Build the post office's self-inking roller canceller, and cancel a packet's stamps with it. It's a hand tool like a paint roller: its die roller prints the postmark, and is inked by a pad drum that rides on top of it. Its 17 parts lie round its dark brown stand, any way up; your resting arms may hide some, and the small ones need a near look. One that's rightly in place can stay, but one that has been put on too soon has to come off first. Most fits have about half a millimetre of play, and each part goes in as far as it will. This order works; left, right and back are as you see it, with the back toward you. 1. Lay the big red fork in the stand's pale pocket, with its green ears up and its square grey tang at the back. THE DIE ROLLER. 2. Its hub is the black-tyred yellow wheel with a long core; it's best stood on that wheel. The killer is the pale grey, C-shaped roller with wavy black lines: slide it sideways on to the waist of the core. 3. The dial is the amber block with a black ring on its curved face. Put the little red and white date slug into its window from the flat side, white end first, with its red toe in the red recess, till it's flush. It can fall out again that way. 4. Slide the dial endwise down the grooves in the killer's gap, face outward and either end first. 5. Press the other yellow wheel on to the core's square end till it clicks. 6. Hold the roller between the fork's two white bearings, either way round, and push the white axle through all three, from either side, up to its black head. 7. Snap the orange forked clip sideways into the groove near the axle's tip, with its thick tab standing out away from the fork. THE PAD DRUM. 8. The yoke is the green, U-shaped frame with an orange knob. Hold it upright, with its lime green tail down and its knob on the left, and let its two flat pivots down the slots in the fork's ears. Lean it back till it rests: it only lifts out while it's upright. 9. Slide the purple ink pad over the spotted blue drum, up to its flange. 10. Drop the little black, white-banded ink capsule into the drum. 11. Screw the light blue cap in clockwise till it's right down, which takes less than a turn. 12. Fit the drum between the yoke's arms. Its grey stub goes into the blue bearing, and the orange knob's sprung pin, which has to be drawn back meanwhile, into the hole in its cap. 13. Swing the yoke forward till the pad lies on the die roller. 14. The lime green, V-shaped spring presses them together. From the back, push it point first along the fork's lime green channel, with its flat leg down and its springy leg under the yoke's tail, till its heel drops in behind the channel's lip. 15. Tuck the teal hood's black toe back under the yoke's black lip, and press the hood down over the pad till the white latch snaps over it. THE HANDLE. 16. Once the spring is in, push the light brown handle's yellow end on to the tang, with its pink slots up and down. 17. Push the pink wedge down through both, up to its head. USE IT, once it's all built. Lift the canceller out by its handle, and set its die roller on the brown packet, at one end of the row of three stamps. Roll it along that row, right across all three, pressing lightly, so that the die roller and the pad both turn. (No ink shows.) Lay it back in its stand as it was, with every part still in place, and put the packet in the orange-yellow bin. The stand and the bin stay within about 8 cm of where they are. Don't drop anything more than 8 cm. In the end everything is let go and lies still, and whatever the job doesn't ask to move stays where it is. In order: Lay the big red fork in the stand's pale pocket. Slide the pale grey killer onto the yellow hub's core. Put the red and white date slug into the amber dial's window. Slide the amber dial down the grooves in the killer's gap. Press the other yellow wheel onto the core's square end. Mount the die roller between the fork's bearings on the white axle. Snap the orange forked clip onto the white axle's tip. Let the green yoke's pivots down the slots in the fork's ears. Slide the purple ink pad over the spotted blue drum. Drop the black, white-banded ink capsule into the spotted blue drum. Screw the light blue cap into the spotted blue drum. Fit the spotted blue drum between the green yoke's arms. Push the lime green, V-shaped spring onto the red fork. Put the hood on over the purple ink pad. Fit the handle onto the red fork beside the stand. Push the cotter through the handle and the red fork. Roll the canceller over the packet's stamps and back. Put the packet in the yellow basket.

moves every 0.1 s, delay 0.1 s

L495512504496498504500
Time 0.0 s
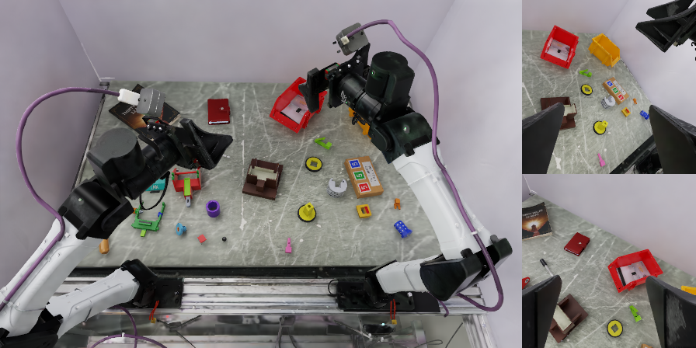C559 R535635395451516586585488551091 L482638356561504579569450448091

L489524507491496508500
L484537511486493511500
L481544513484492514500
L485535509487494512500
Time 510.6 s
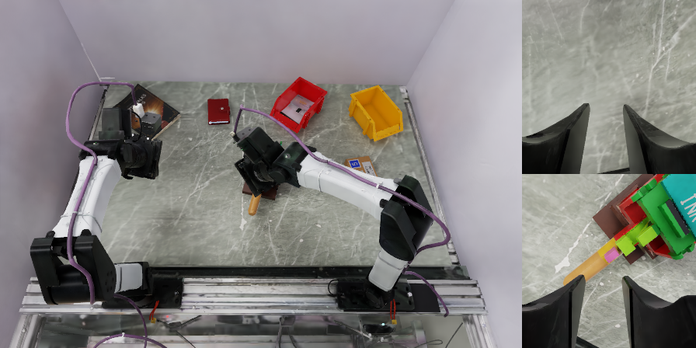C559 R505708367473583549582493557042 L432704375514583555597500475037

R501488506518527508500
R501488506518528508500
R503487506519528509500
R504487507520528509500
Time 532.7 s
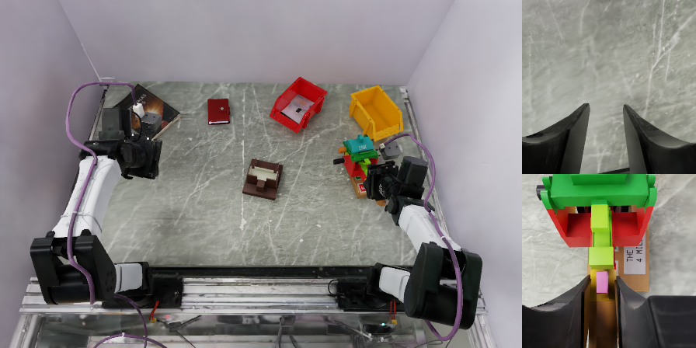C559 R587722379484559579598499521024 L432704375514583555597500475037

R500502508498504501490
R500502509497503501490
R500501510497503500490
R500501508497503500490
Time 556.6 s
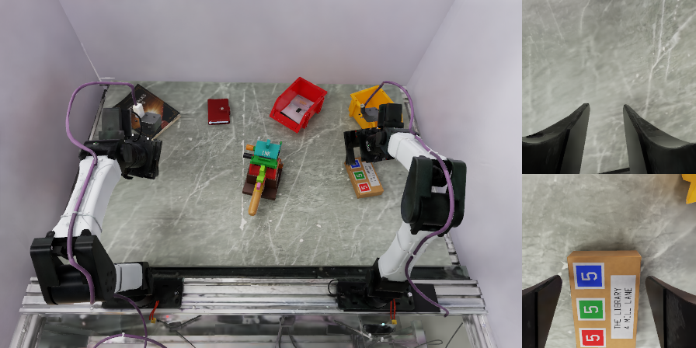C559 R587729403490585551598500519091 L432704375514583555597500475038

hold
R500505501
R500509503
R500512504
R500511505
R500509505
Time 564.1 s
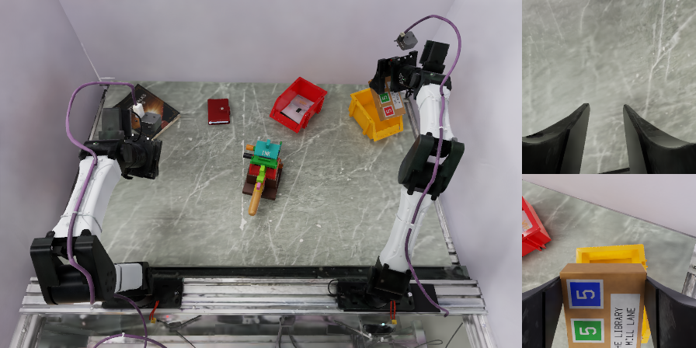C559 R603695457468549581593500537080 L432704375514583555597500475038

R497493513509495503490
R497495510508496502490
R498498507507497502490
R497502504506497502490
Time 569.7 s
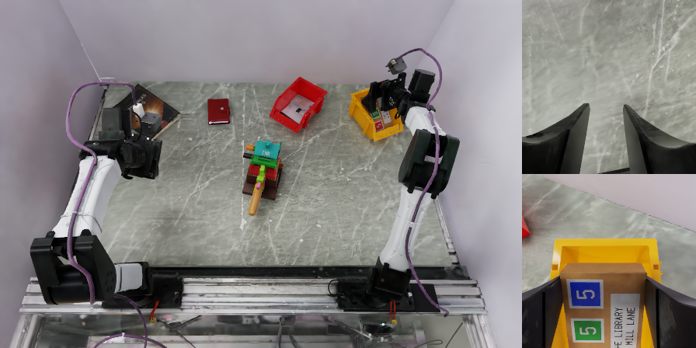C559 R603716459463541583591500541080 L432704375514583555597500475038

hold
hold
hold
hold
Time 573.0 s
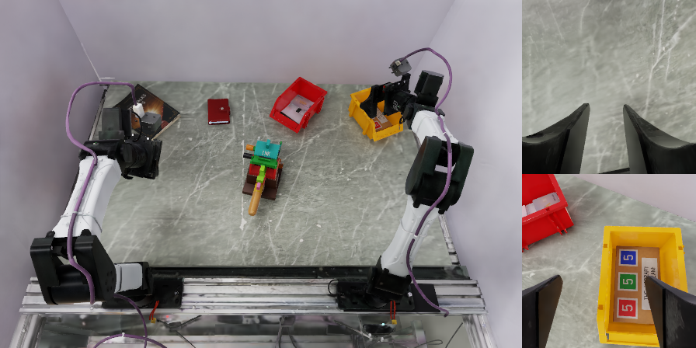C559 R594704441455540580588504548090 L432704375514583555597500475038

R466491478509487502500
R464495470508487502500
R469495478507488502500
R468495478508488502500
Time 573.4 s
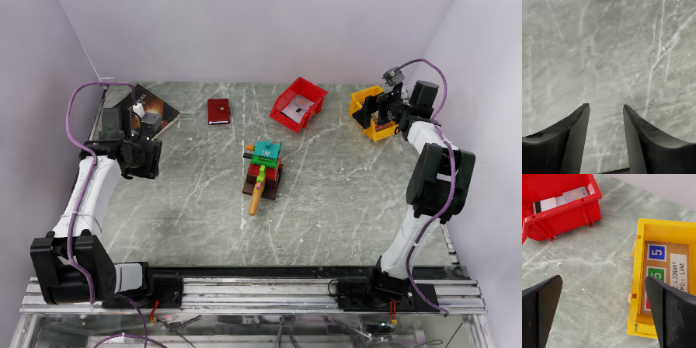C559 R586703432448537577584505554090 L432704375514583555597500475038

R468496477508487502500
R464502469507487503500
R469500476506488502500
R469498476507488502500
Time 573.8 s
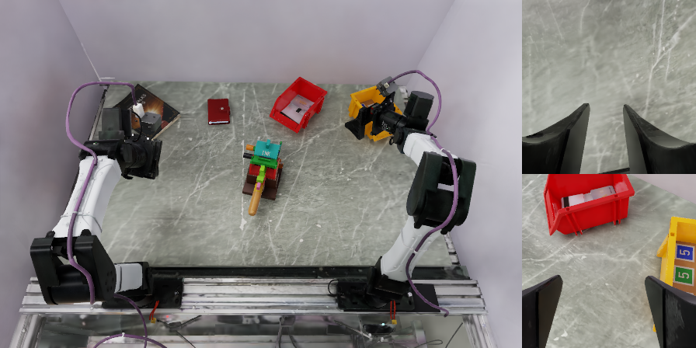C559 R578704422441533574579504561090 L432704375514583555597500475038

R469499475507488502500
R466503468507487503500
R470503475506488503500
R469501476506488503500
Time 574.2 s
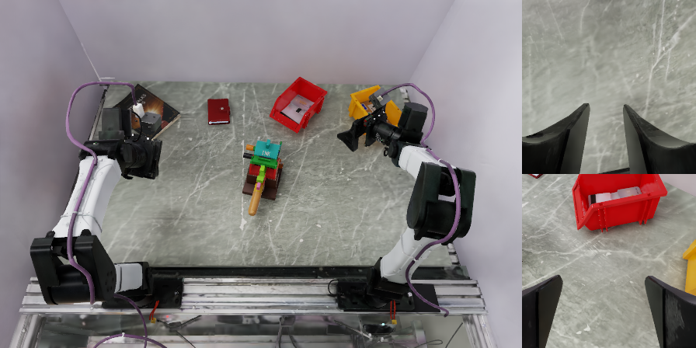C559 R570705413435529570574503568090 L432704375514583555597500475038

R469501475506488503500
R466505468505487504500
R471504474504489504500
R474502478504490504500
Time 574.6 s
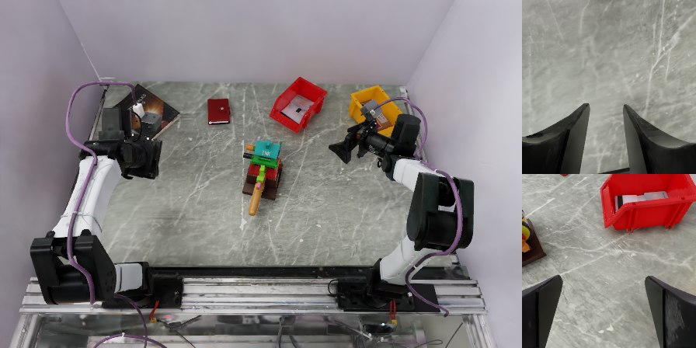C559 R563706404428525565567501574090 L432704375514583555597500475038

R477502482503491503500
R478504481502492503500
R479503483502492503500
R483503488501493503500
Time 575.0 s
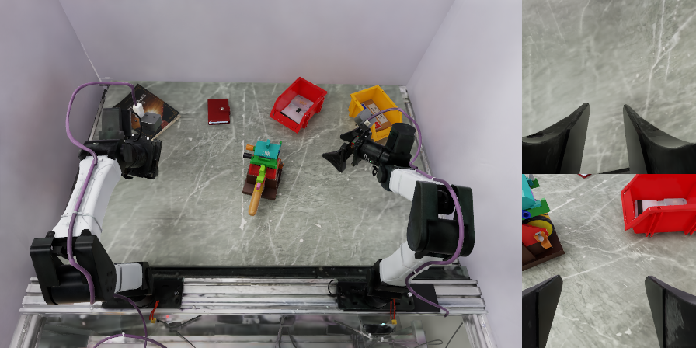C559 R558706399425522562564499577090 L432704375514583555597500475038

R485503490501494503500
R486504491500494503500
R486505490499494503500
R487504491499494503500
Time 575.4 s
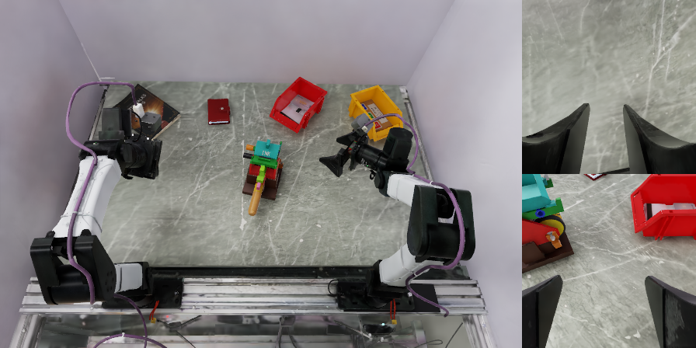C559 R556706396423521560561499579090 L432704375514583555597500475038

R487504491499495503500
R487505491499495503500
R488505492499495502500
R490504495499496502500
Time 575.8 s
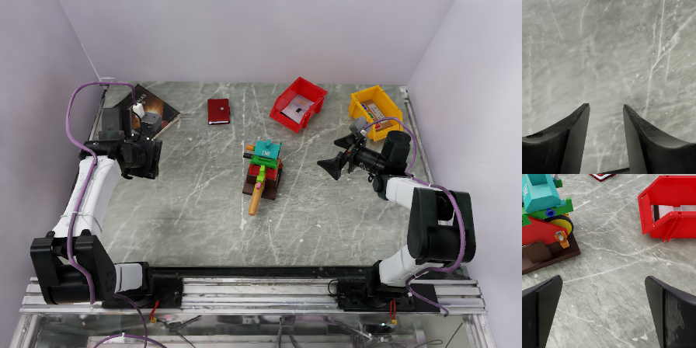C559 R554706394422520559560499580090 L432704375514583555597500475038

R492504497499496502500
R493504498499497502500
R493505498498497502500
R493505498498497502500
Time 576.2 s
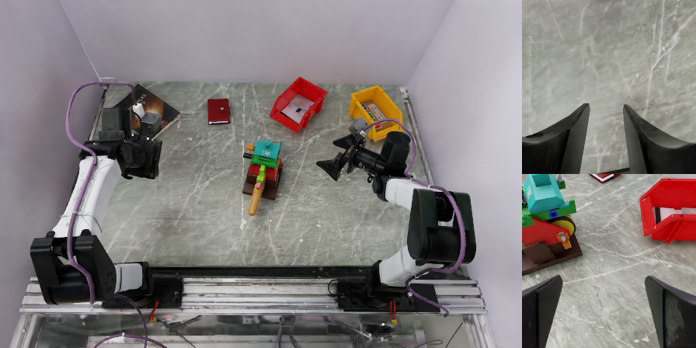C559 R553706394421519559560498580090 L432704375514583555597500475038

R494506498497497502500
R496507499497498501500
R498508500497499501500
R500507500
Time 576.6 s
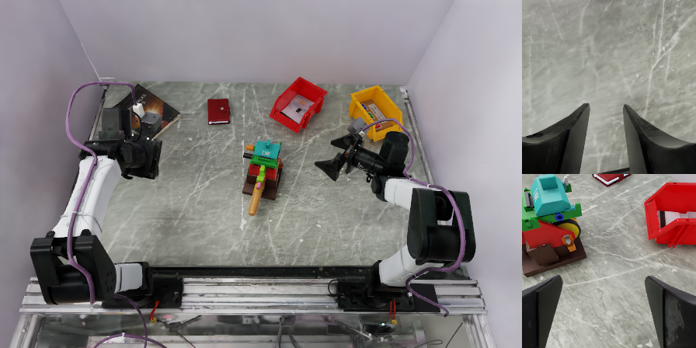C559 R552706393420518557558500582090 L432704375514583555597500475038

R500503500
hold
hold
hold
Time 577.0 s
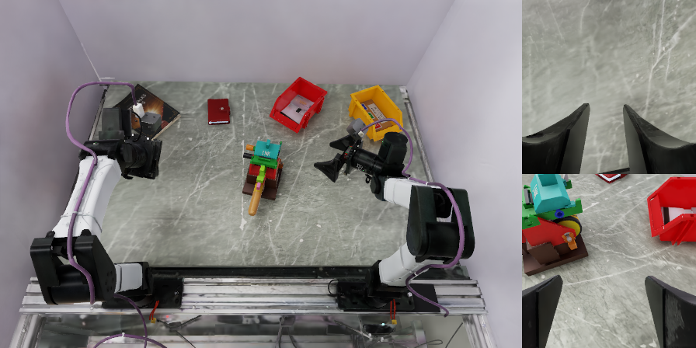C559 R552707393419518556557501582090 L432704375514583555597500475038

hold
hold
hold
hold
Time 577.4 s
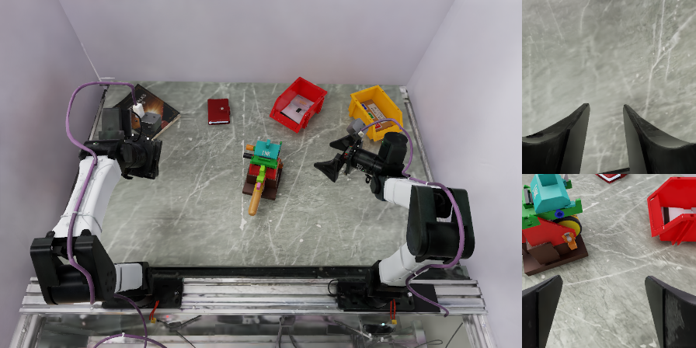C559 R552707393419518556557501582090 L432704375514583555597500475038

hold
hold
hold
hold
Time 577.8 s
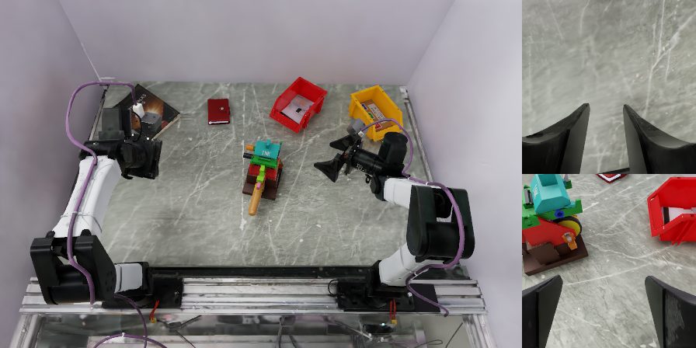C559 R552707393419518556557501582090 L432704375514583555597500475038

hold
hold
hold
hold
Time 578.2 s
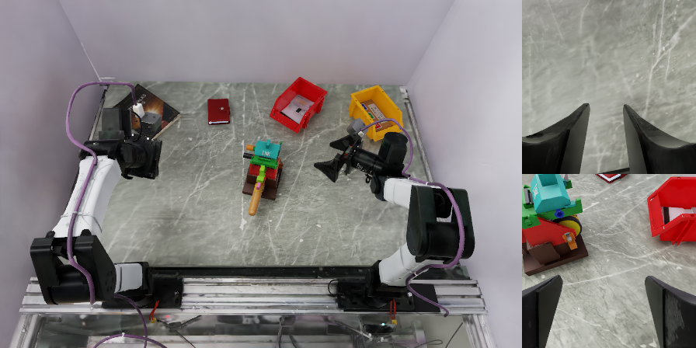C559 R552707393419519556557501582090 L432704375514583555597500475038

done
